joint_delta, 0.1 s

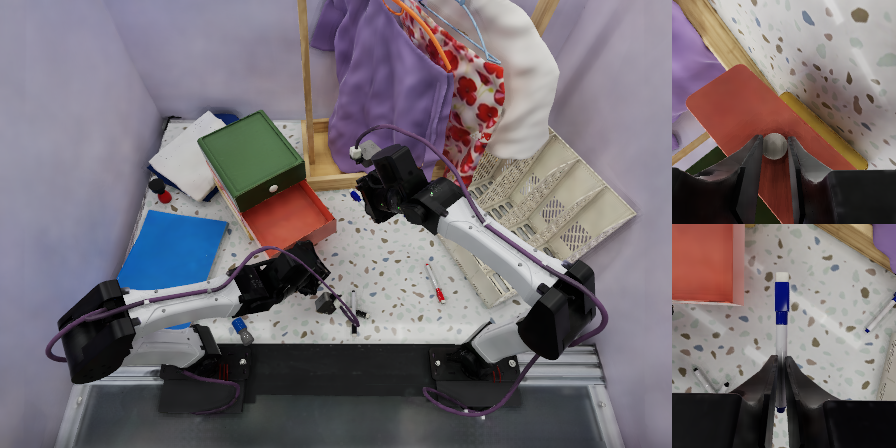R joints 39 84 75 -37 3 3, 302 -62 210, 56 41 -72, 58 -81 -1, 8. L joints -59 69 32 -7 -19 87, 240 77 117, 63 -42 -65, -40 55 -73, 22. Camera -167 11 968, 49 0 -87, 0 -100 0

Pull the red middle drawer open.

R500500500500500500492 L498503505497511502478
